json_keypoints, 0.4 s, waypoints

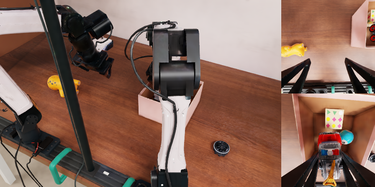R 346 -80 122, 18 -3 -98, 6 -100 4, 50. L 260 140 173, 35 0 -94, 0 -100 0, 85. Camera -318 -332 717, 66 35 -66, 46 -89 0
{"right": {"points": [323.9, -76.5, 239.8, 343.3, -45.3, 120.3, 347.8, -115.2, 123.4]}, "left": {"points": [218.2, 139.6, 285.6, 260.5, 87.8, 173.1, 260.4, 192.3, 173.4]}}

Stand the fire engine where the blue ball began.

{"right": {"points": [352.1, -142.7, 306.8, 379.3, -125.8, 190.3, 382.6, -154.9, 190.5]}, "left": {"points": [218.3, 139.7, 285.5, 260.5, 87.8, 173.0, 260.4, 192.3, 173.3]}}
